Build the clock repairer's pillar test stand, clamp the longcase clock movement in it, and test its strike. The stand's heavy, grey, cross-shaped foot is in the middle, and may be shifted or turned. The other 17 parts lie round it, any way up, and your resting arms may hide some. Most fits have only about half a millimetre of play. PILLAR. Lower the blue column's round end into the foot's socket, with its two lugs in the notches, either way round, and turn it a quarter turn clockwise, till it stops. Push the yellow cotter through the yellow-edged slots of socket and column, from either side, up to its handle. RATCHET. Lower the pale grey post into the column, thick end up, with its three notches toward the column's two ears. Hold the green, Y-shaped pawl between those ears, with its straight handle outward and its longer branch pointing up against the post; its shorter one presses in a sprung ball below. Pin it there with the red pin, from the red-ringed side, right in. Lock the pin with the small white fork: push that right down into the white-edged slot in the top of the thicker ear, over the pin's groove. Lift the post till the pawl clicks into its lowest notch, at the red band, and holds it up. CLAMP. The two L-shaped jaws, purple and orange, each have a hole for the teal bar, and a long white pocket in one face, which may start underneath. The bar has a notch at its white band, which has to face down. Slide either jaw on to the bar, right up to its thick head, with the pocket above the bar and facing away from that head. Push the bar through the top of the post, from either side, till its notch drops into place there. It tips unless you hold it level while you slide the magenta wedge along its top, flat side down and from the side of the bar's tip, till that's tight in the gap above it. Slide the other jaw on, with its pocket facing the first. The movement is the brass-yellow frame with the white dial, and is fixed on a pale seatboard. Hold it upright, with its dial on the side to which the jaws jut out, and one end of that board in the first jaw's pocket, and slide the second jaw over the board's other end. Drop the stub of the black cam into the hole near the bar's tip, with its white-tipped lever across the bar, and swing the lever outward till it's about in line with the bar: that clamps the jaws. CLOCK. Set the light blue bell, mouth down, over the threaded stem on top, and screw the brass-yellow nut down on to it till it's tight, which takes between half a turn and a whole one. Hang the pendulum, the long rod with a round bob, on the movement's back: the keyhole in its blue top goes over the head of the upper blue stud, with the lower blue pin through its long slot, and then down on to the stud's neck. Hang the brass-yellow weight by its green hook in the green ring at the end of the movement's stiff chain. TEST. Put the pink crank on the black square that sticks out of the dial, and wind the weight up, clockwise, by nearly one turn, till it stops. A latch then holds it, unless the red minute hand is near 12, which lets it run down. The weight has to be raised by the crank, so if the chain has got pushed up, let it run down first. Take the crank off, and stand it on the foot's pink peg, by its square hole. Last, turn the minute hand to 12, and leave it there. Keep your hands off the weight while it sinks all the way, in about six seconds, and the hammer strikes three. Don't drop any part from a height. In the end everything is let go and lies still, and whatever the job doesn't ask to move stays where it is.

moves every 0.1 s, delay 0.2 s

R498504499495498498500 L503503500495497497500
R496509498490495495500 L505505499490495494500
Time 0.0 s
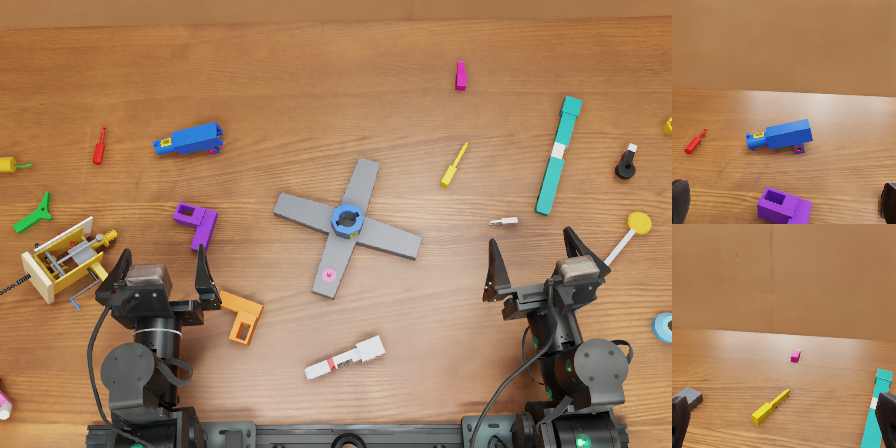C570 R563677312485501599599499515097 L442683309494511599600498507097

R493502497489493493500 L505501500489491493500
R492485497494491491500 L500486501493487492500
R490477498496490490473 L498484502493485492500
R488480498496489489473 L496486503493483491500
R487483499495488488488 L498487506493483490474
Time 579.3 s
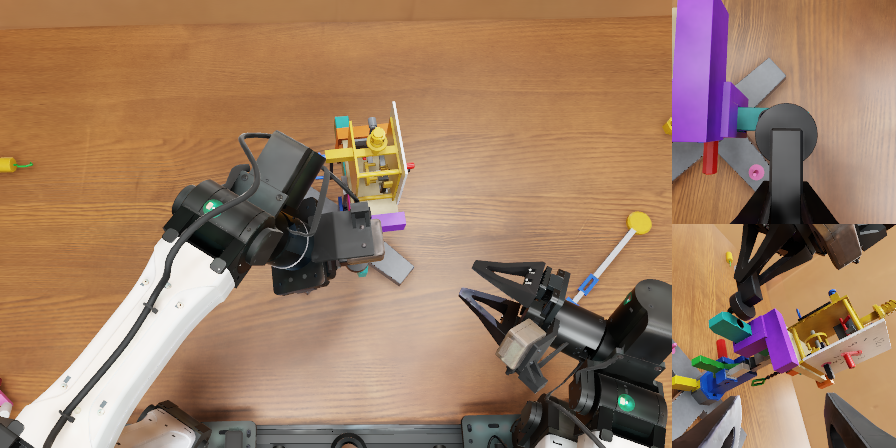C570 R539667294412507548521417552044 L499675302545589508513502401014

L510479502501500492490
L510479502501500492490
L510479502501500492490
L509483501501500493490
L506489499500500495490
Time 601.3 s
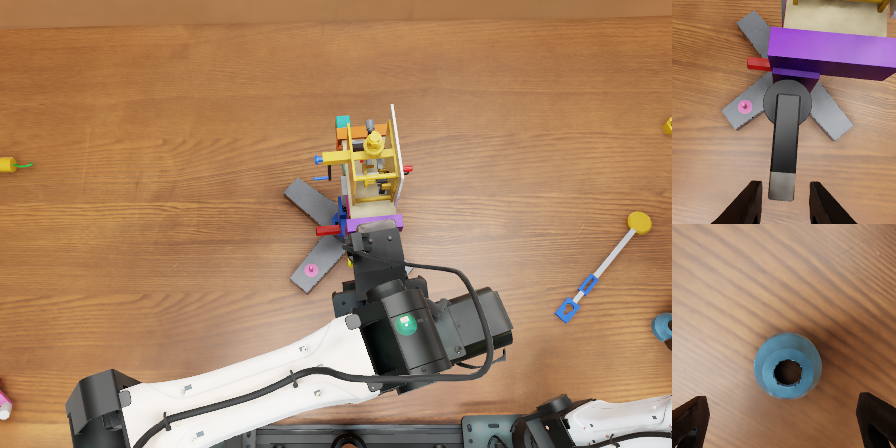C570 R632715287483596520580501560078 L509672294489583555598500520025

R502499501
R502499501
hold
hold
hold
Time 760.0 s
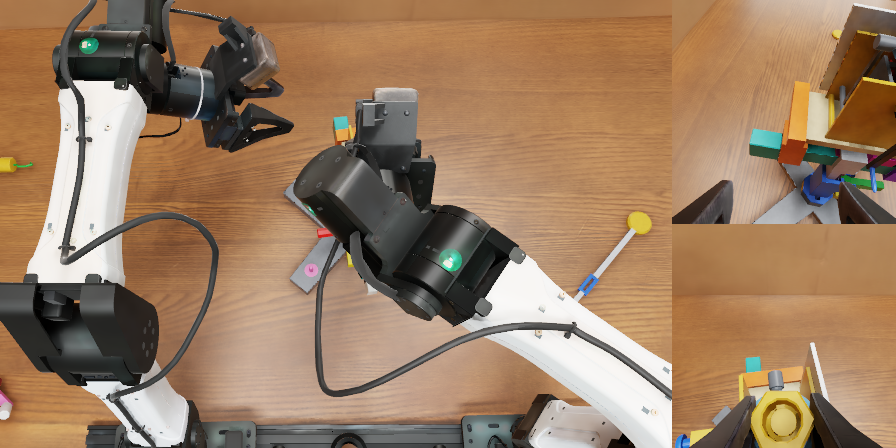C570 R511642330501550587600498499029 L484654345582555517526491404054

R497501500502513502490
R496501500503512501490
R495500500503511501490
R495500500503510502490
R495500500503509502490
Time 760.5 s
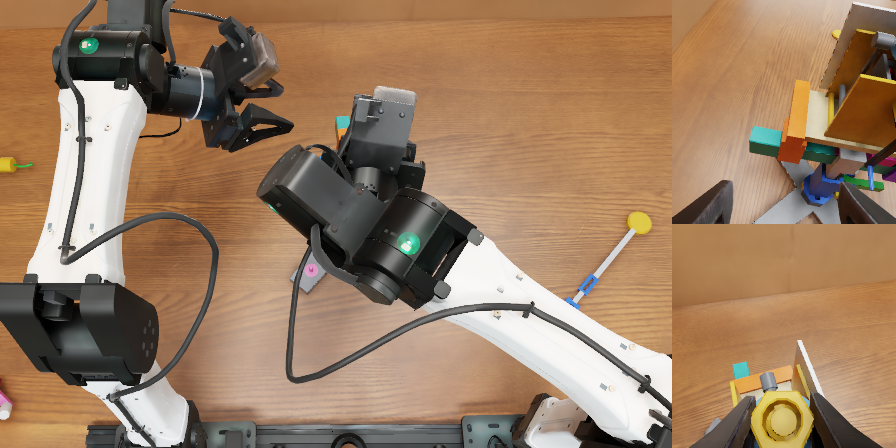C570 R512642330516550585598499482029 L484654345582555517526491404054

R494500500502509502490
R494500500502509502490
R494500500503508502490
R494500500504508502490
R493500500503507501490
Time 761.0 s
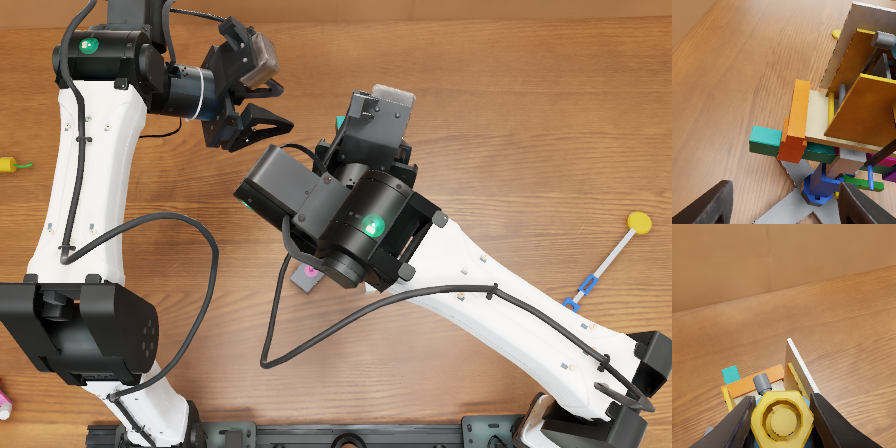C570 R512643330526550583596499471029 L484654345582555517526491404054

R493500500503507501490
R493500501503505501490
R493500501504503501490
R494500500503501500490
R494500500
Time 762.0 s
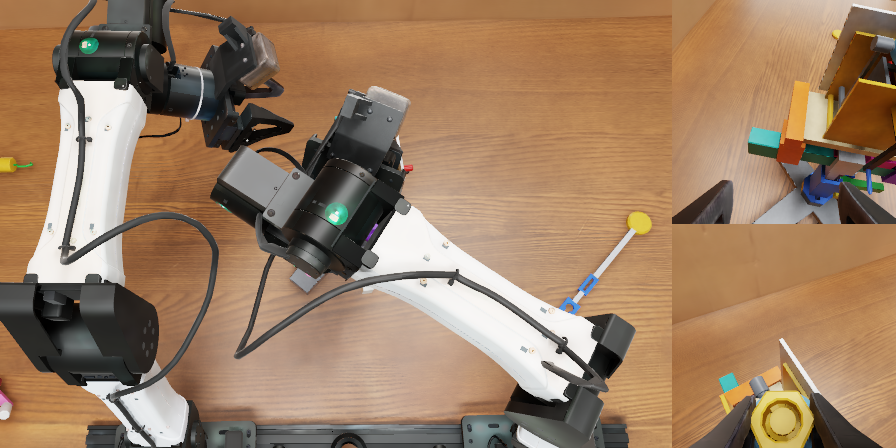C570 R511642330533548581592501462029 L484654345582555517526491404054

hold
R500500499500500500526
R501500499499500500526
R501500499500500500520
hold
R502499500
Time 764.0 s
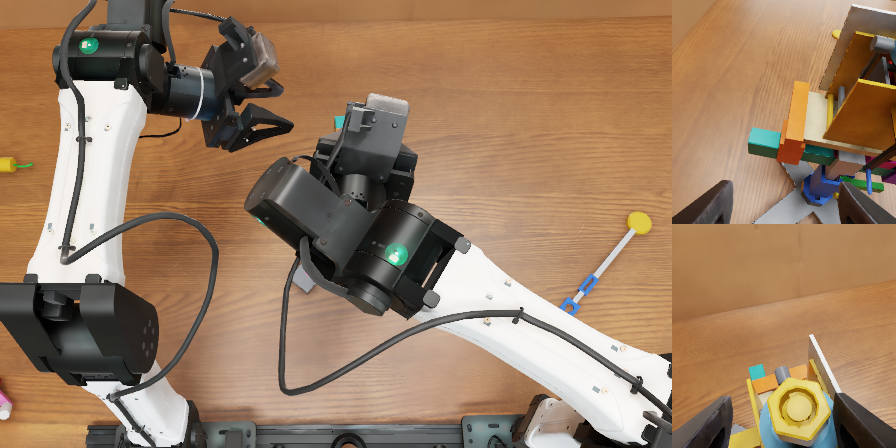C570 R508642329511546588599506485053 L484654345582555517526491404054

R503501499499473494500
R501502499499472494500
R499502498499471494500
R497502497500471495500
R495501496501471497500
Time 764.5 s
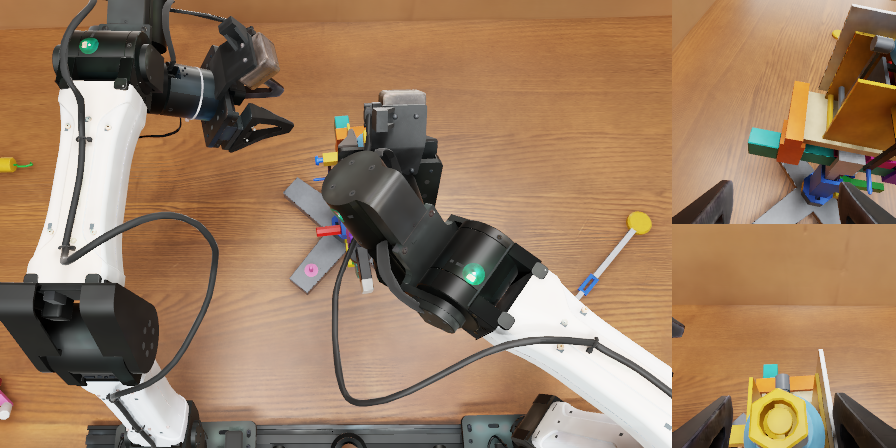C570 R511642330487545588599505512053 L484654345582555517526491404054

R494501495501472497500
R494500495501472498500
R493499495501473499500
R493498494502473500500
R492497493502473500500
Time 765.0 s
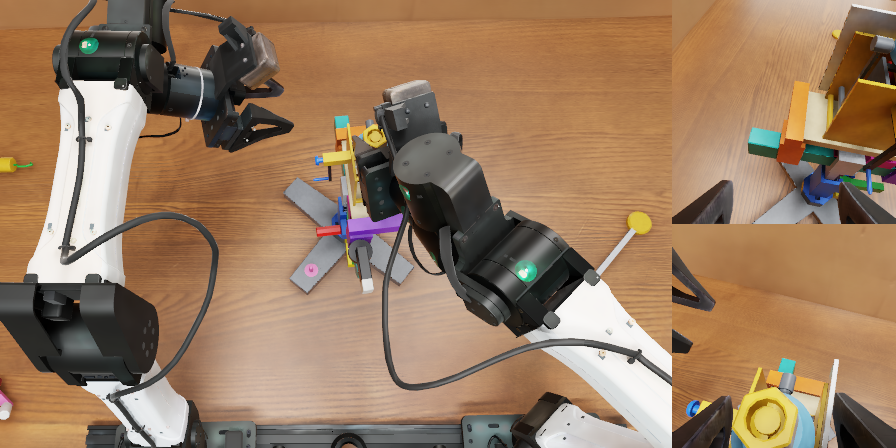C570 R511643330463547580591502541053 L484654345582555517526491404054

R493497492503473500500
R493496492503473501500
R493496491503473501500
R493496491503472502500
R493496491503472502500
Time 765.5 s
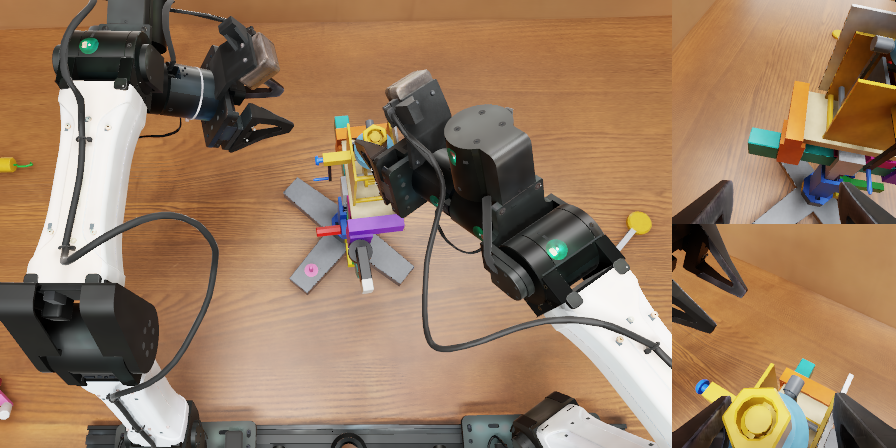C570 R511643331444547568578502563053 L484654345582555517526491404054

R492497492502471501500
R491496492502471501500
R492489493505470503500
R493487493506469504500
R494486492506468504500
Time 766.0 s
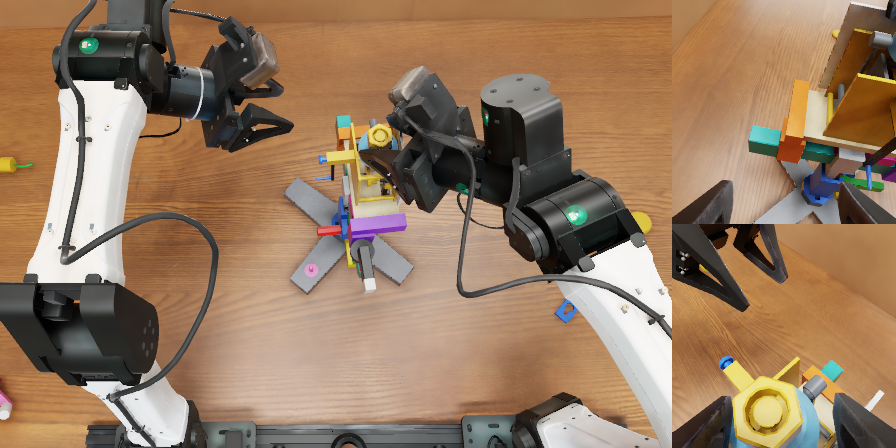C570 R511645330427549548557503582053 L484654345582555517526491404054

R494486493506468505500
R494485494507469506500
R495485495508471506500
R496485496509474507500
R497485498510477507500
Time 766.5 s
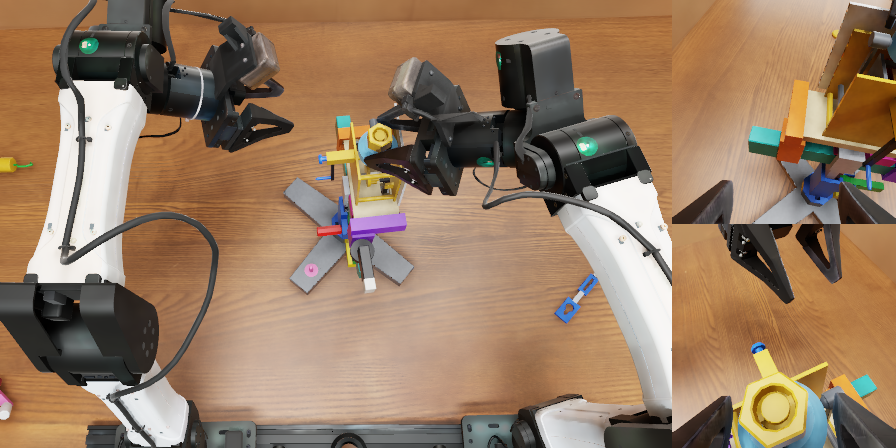C570 R510645328416550520527507596053 L484654345582555517526491404054

R498485499510479508500
R498485500510481508500
R499485502510483508500
R499485503510484508500
R497487503510486509500
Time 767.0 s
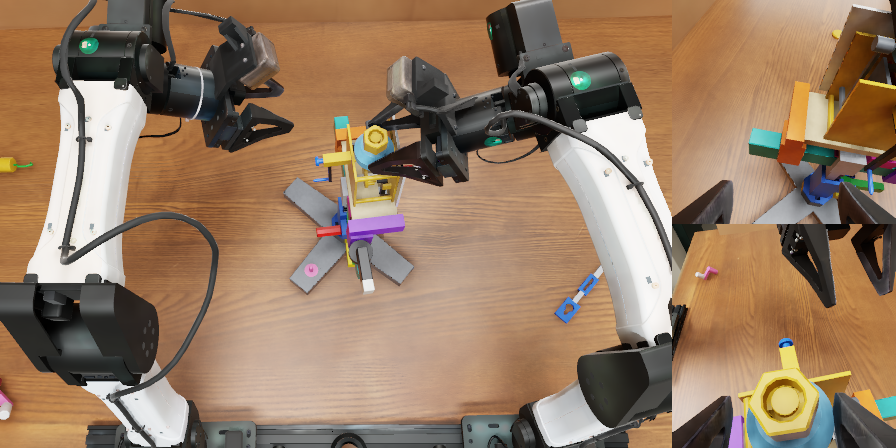C570 R510645326413549497502508600053 L484654345582555517526491404054

R495489504509488509500
R496490503507492508500
R497489503506495507500
R498489502504497507500
R498489502503498507500
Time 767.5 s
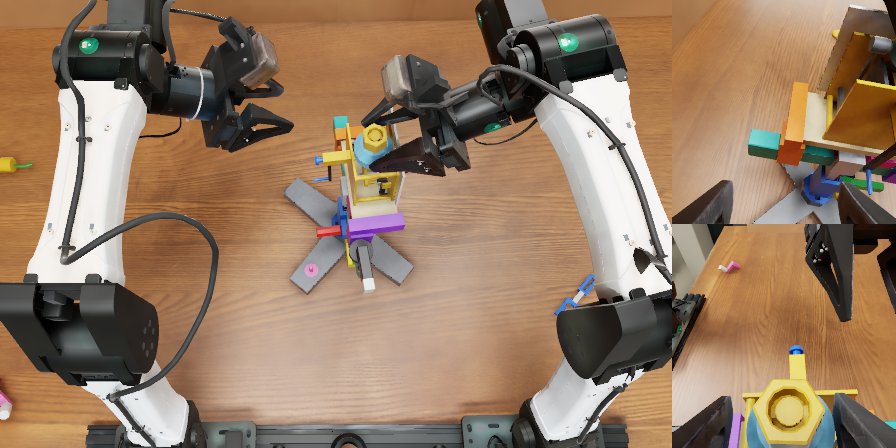C570 R509644327413547487487503599053 L484654345582555517526491404054

R498491502502499506500
R498491502501499506500
R499493501500499505500
R500495502500500503500
R501498502
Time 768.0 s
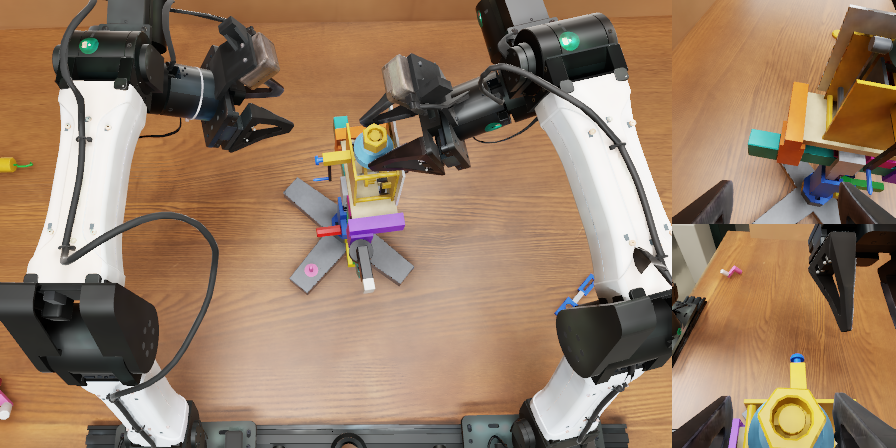C570 R509643326412545487485500599053 L484654345582555517526491404054

R501499502
hold
hold
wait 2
R501501500500500500460
R501501500500500500460
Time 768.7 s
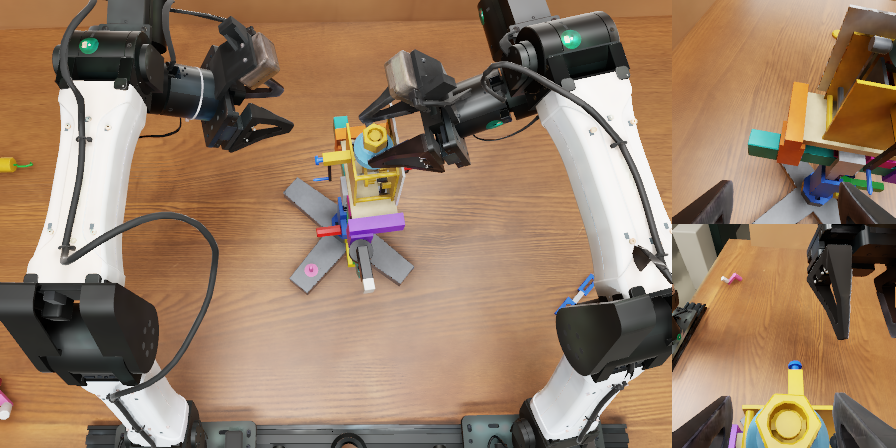C570 R508642327411543487485499599053 L484654345582555517526491404054

R501501500500500500470
R500501500500500500473
R500501500500500500473
R500501500500500500473
R500501500500502500490
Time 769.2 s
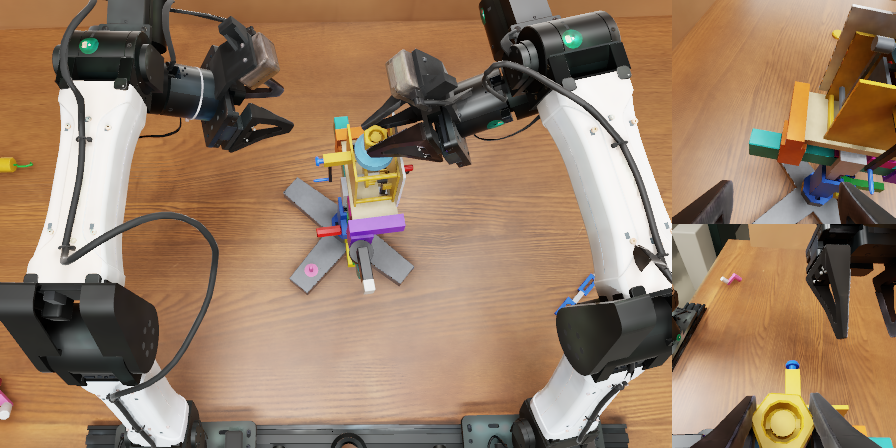C570 R509642327410542487485500599028 L484654345582555517526491404054

R500501501500504500490
R501501499499506500490
R502501496498507498490
R503502495498507497490
R503502496498508497490
R502502496498508497490
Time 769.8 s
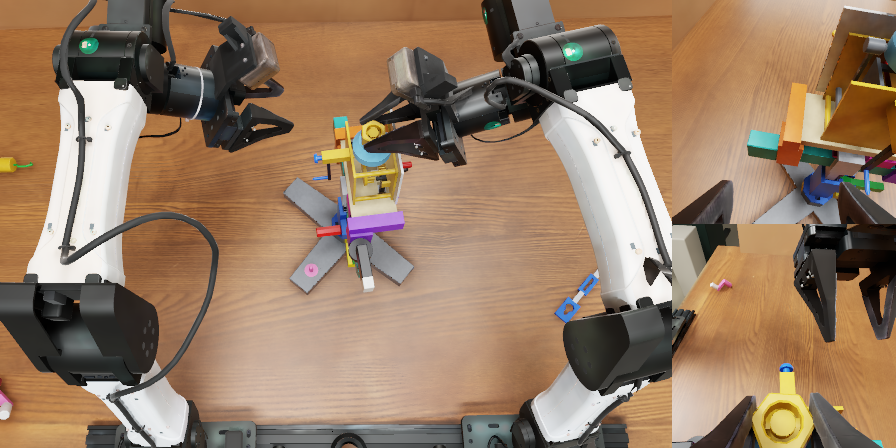C570 R508642329409540491490498599028 L484654345582555517526491404054

R502502495498508496490
R502503495498508496490
R501503495499509497490
R500503495498509497490
R501504495498509497490
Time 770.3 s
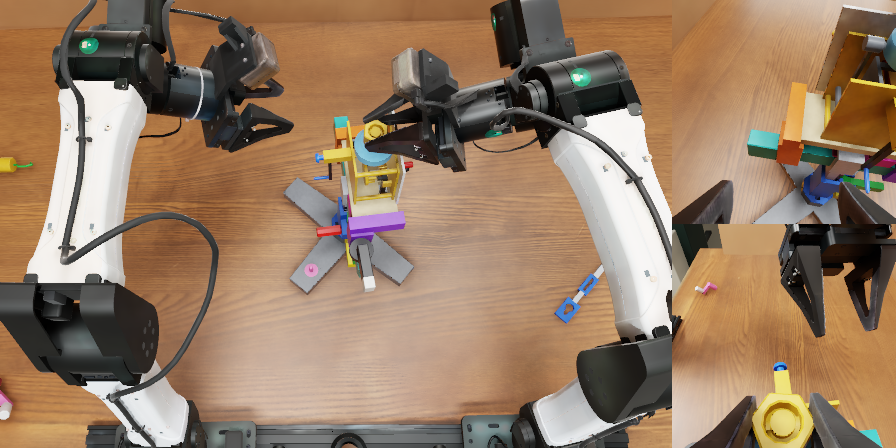C570 R508642329408540499498498600028 L484654345582555517526491404054

R501504496498510497490
R500504496498510497490
R500504496498511496490
R499504496498512497490
R499504496498513497490
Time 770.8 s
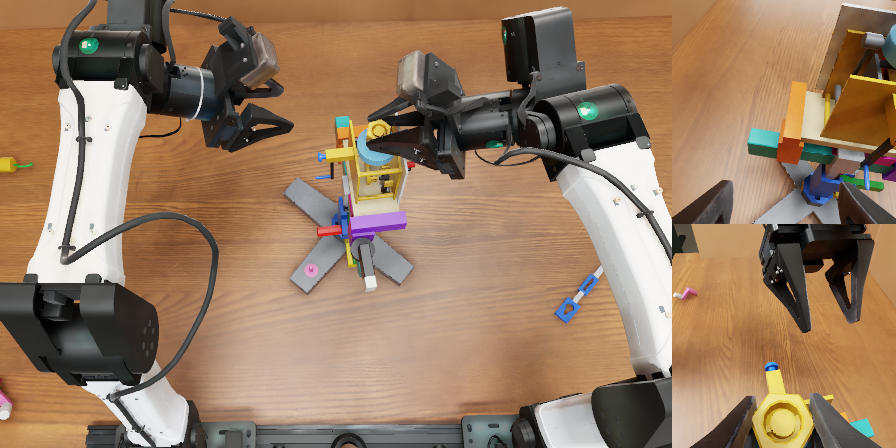C570 R509642329409539509509498600028 L484654345582555517526491404054

R500504496497514497490
R500505496497515498490
R500505497497516498490
R500504497497517498490
R501505499497518498490
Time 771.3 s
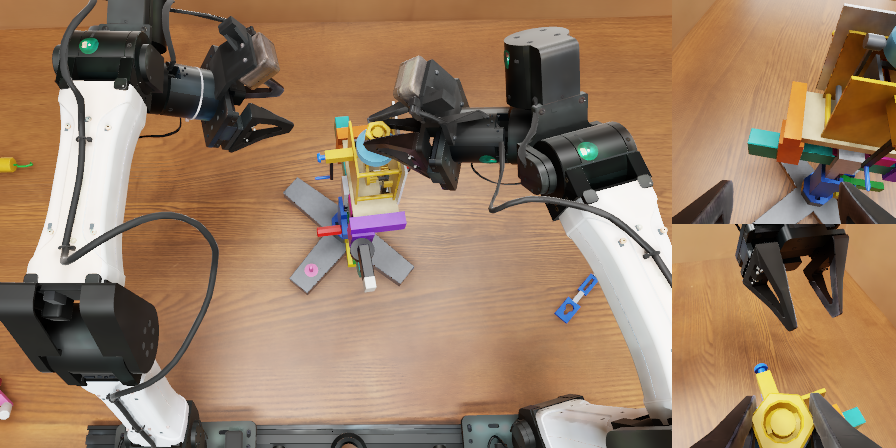C570 R509642329411540523524498597028 L484654345582555517526491404054

R502505500498518498490
R503505500498518498490
R503505500498517499490
R503505501498517499490
R503505501498516499490
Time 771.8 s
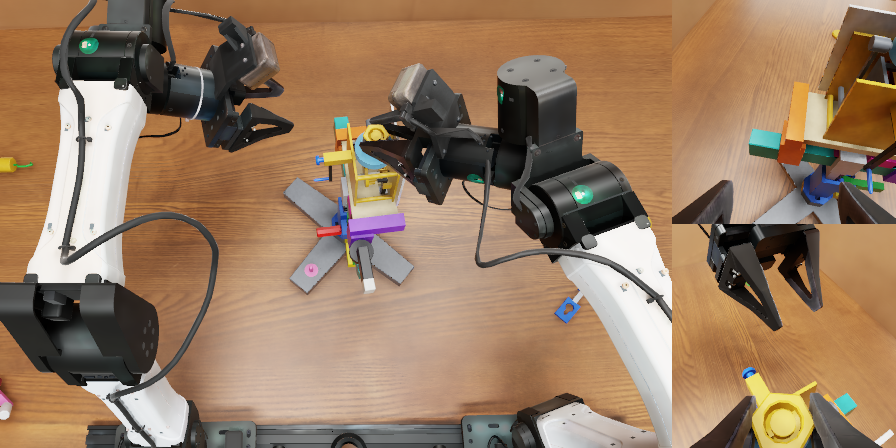C570 R509642329416540537540499592029 L484654345582555517526491404054

R503505501499516499490
R503505501499516499490
R504505500499516499490
R504505500499516499490
R504505500500515499490
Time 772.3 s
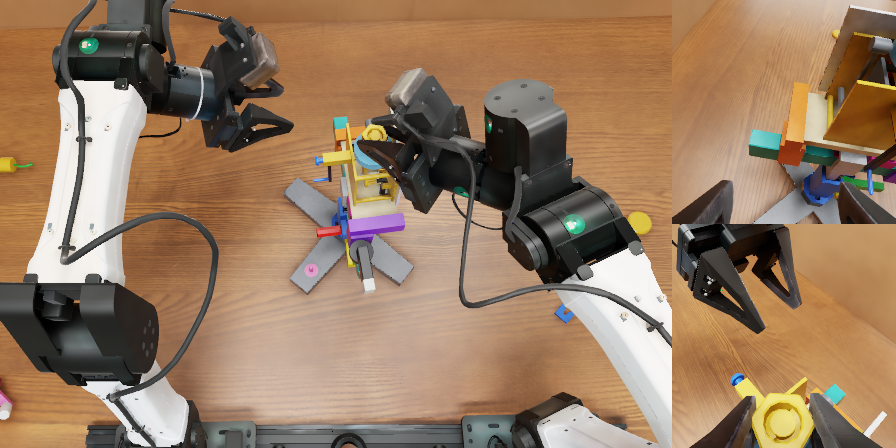C570 R508642329424540551556500583029 L484654345582555517526491404054

R504505501500515499490
R505505501500515499490
R505505500499515499490
R504504500499515499490
R504505500500515500490
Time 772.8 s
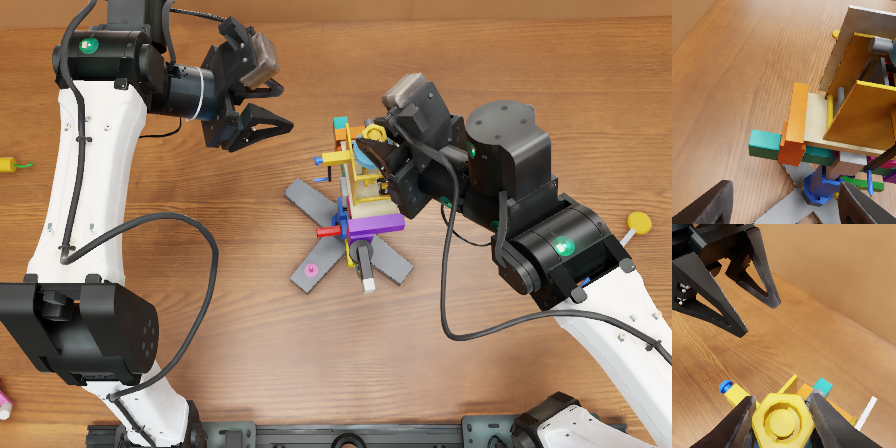C570 R508642330433541562568499573029 L484654345582555517526491404054

R505504499500514500490
R505505499500514500490
R505505499500514500490
R505505498499514500490
R505505498499514500490
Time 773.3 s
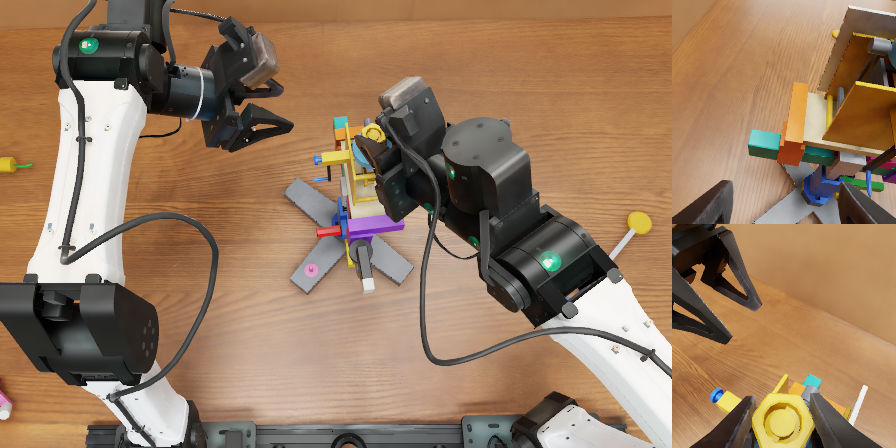C570 R508642330443541571578500562029 L484654345582555517526491404054

R505505498499515500490
R505506498499515500490
R505505499499515500490
R505505500499515500490
R504505500499515500490
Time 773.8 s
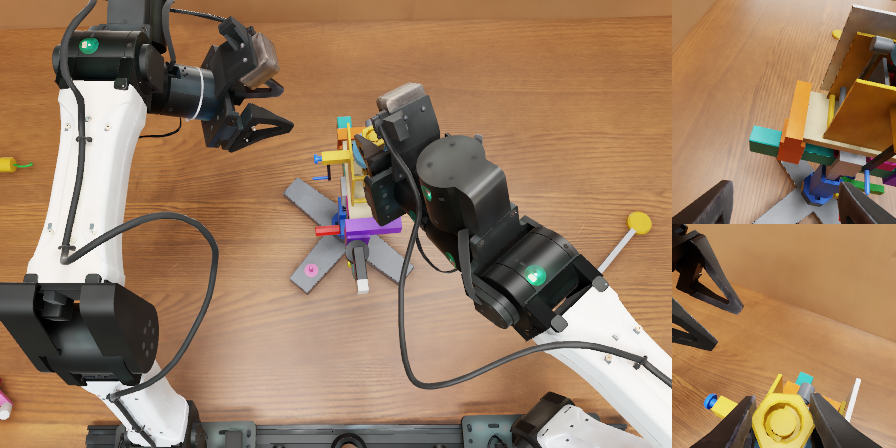C570 R509642330454540579586500550029 L484654345582555517526491404054

R503505501499515500490
R503505501499515500490
R503505501499515500490
R503505501499512500490
R504505501499510501490
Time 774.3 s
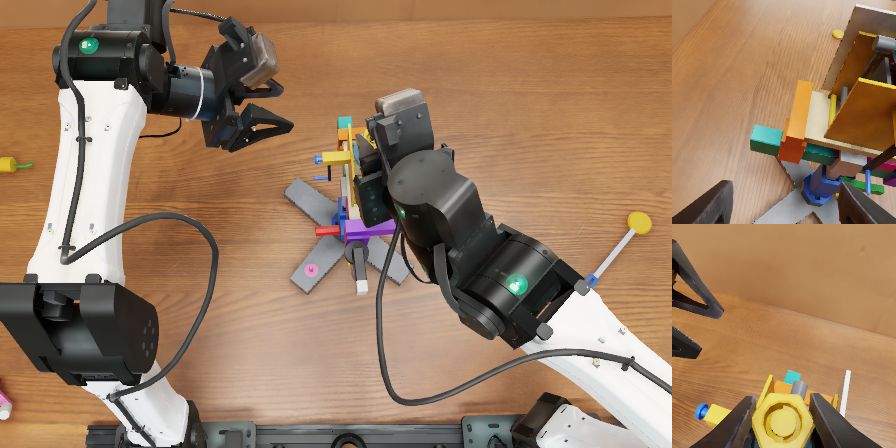C570 R509642330466540585593499538029 L484654345582555517526491404054

R504505501499508501490
R504505501499507501490
R504505501499506501490
R504505501499506500490
R503505501498505500490
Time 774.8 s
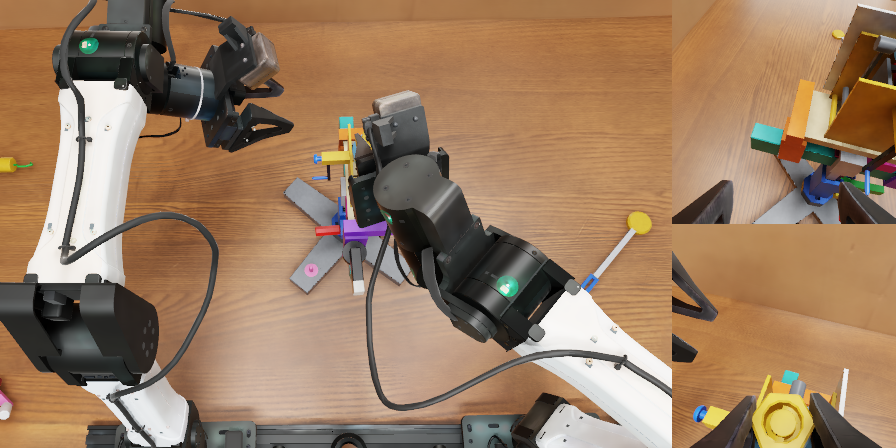C570 R509642329470540587594499534028 L484654345582555517526491404054

R503505501499504500490
R503504501499503501490
R503505501499503500490
R503505501
R502504501
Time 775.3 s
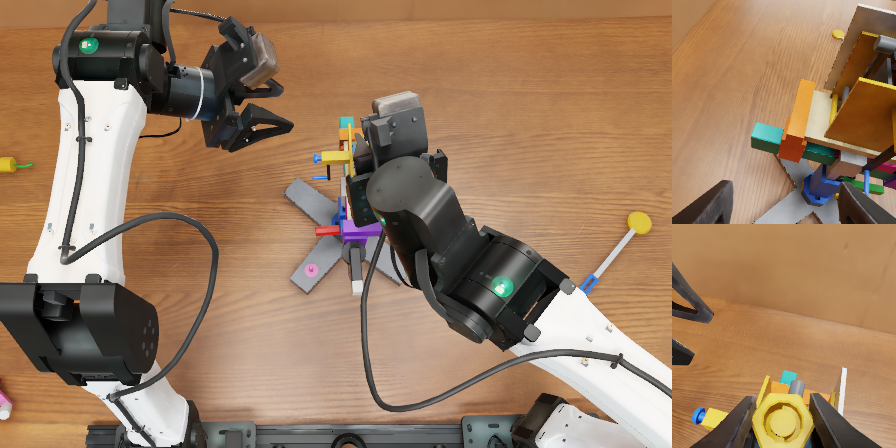C570 R509642330472540587595499531028 L484654345582555517526491404054

R501504500
R500504500
R500503500
R500504500
R500503500
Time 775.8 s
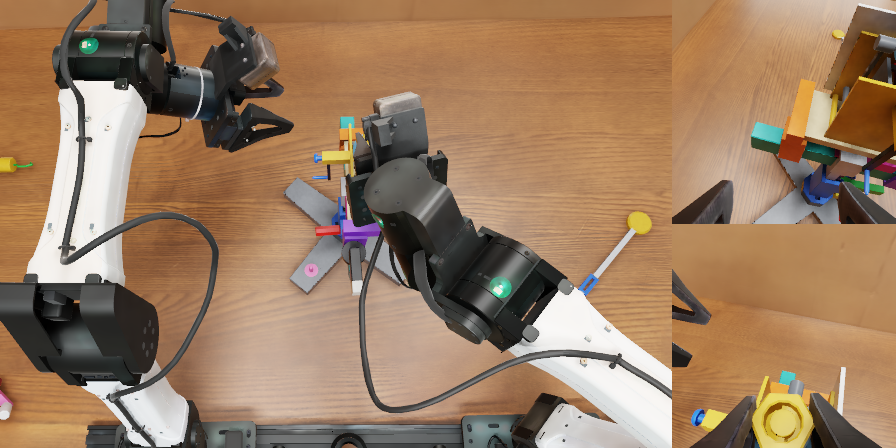C570 R509642330474540588596500529028 L484654345582555517526491404054

R500503500
R500503500
R499503500
R499503500
R499503500
R500503500
R500503500499502500490
R501503500500505500490
R501502500500508501490
R502502501500510500490
R503501501500511500490
R504502501499511501490
R504501501499511501490
R504502501499511501490
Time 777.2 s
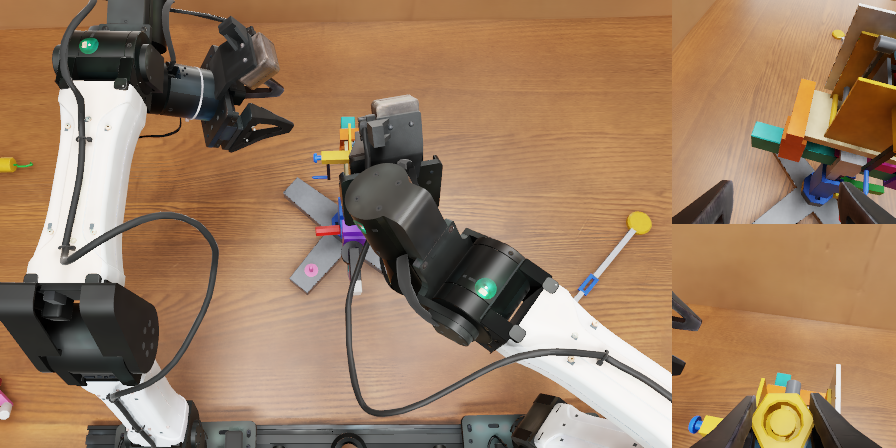C570 R509642330481539590598500521028 L484654345582555517526491404054

R504501501500512501490
R503501501500512501490
R503501501500509501490
R502501501500505501490
hold
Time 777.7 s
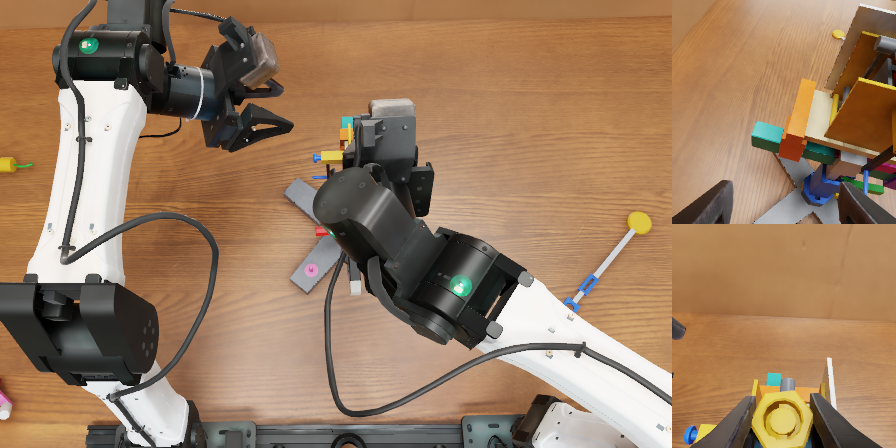C570 R509642329493539592600500508028 L484654345582555517526491404054

R499502500
R498501500
R498502500
R498502500
R498502500
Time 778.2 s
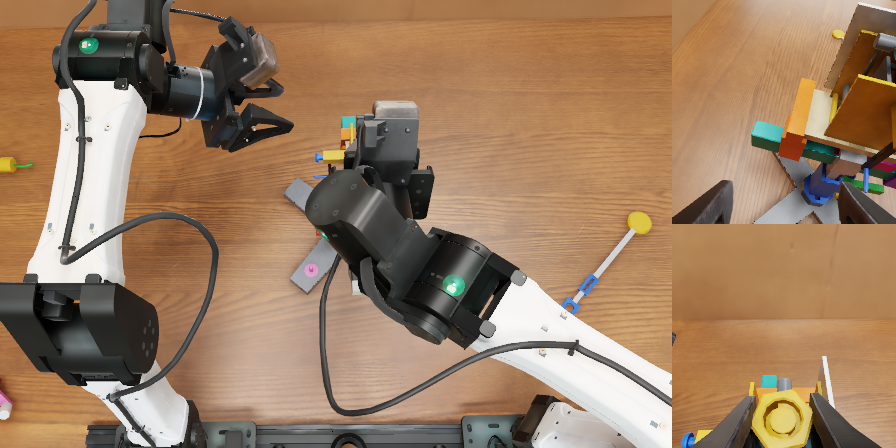C570 R510642330496538592600502503028 L484654345582555517526491404054

R498502500
R498502500
R498502500
R498502500498498499490
R498502500498498499490
R500501500499499499518
R503501500500501499518
R502500500500500499515
R500489500502498500500
R498488500501496499500
R497488500501495498500
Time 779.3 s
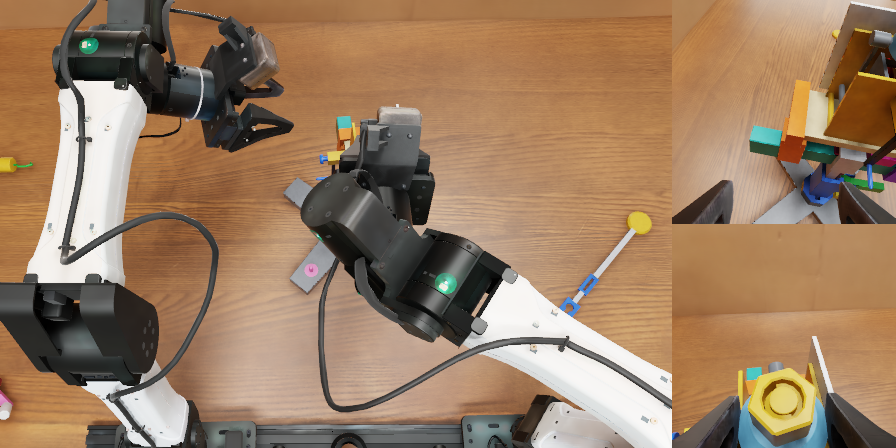C570 R512646330501540592600501498045 L484654345582555517526491404054

R497487497501495498500
R497485495502495498500
R497480482502495499500
R497474469502495499500
R510465470496498502496
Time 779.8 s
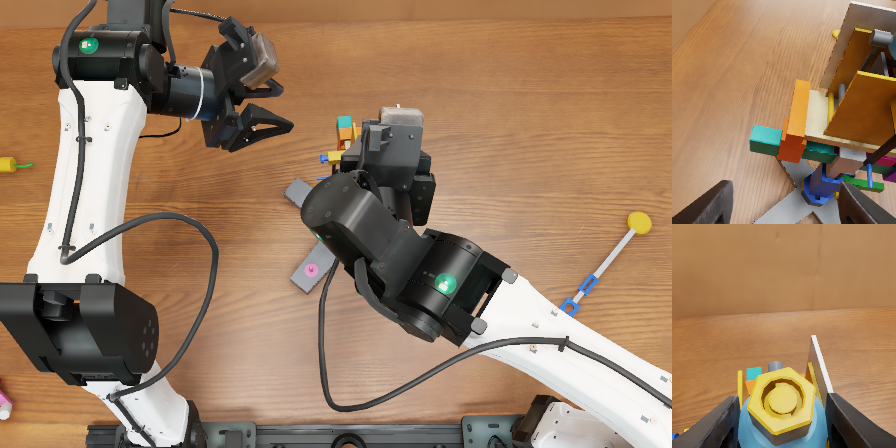C570 R512646329501540592600502498045 L484654345582555517526491404054

R525458478491502506495
R532449490492506516500
R539454496493509517500
R528466496494505516500
R527472496494503516500
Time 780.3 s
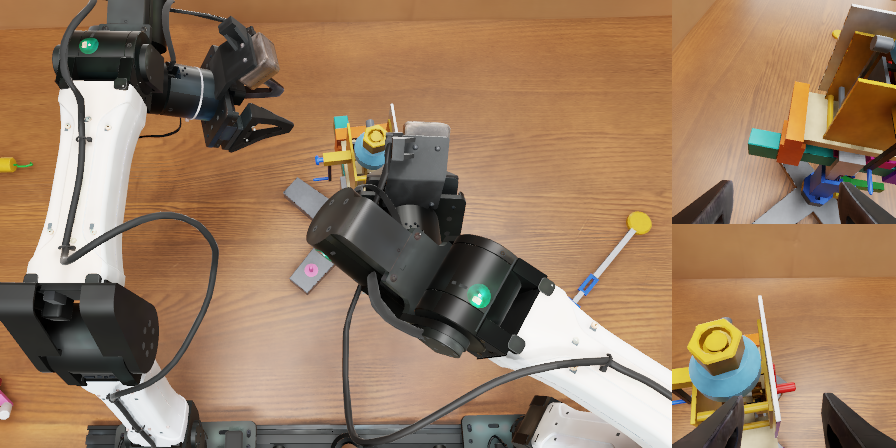C570 R521642319508555583600496493041 L484654345582555517526491404054

R531477496492502515500
R534477495493501514500
R533479495494500514500
R533482495494498513500
R534485496494497511500
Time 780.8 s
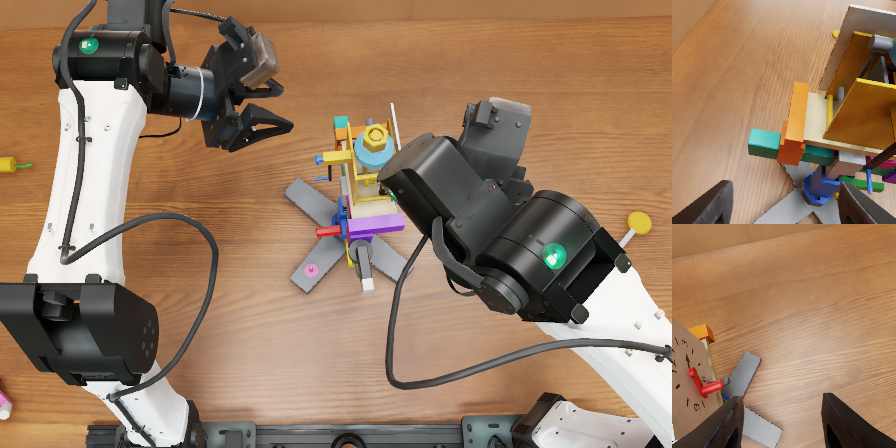C570 R537642320514570570597504477041 L484654345582555517526491404054

R520482496498494509500
R518485496498493508500
R523489497498493508500
R532492498497495507500
R519489497499492505500
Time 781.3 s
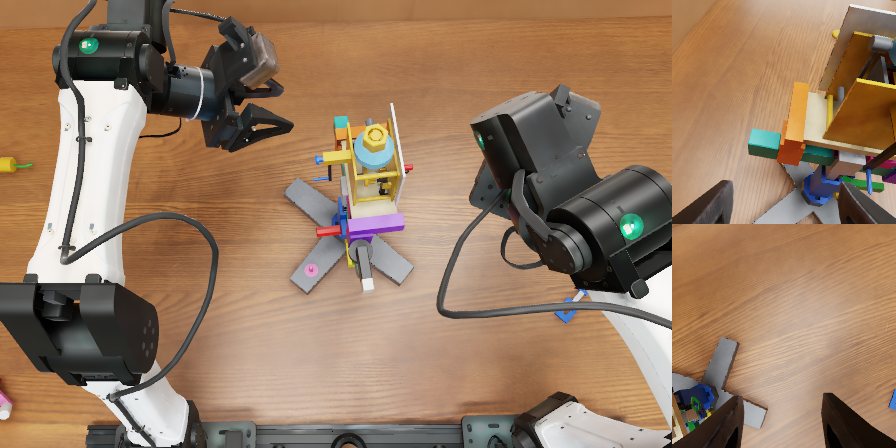C570 R552646320513581557593510466041 L484654345582555517526491404054

R517495497498491505500
R521500500497491505500
R528505501496493505500
R516500501498491503500
R514503503498490503500
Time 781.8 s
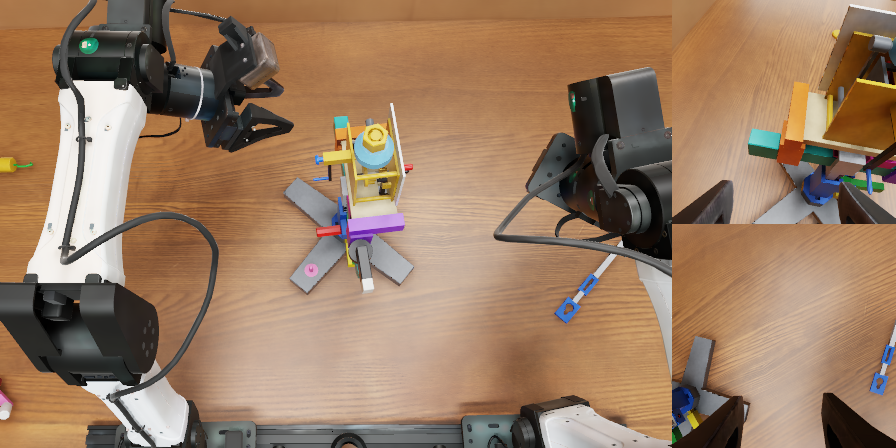C570 R566650320510588547589513457041 L484654345582555517526491404054

R519506505497491503500
R527511506496493504500
R516505506498491503500
R515505507499491503500
R519507508499492503500
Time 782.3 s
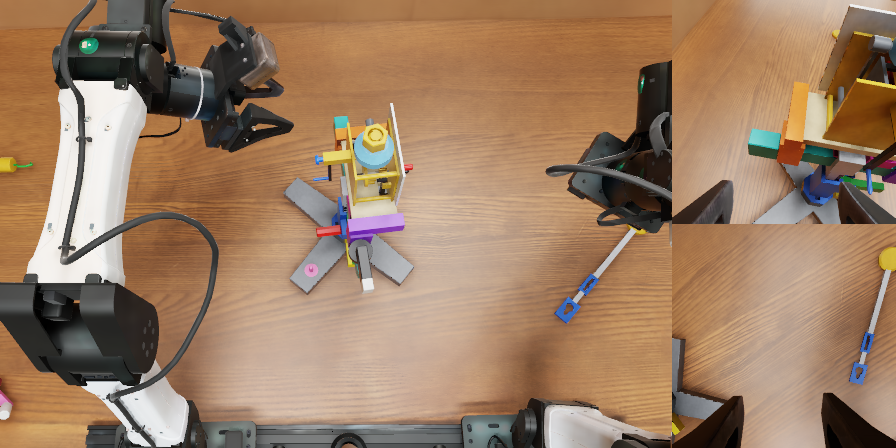C570 R578657321507593535586512451041 L484654345582555517526491404054

R527512509497494503500
R518506508499492502500
R517507509500491502500
R520508509500492503500
R527514511498494503500
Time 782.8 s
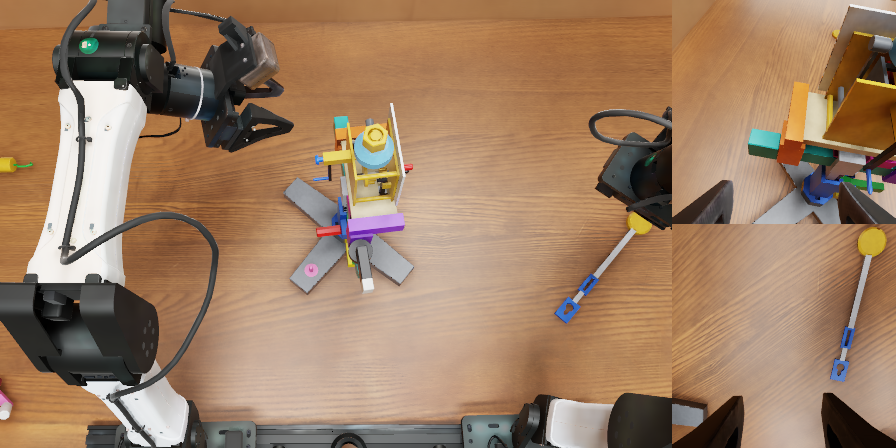C570 R589666322503597524583511446041 L484654345582555517526491404054

R518508511500493502500
R518507512501493502500
R521507514502494502500
R528513515500495502500
R521505516503494501500
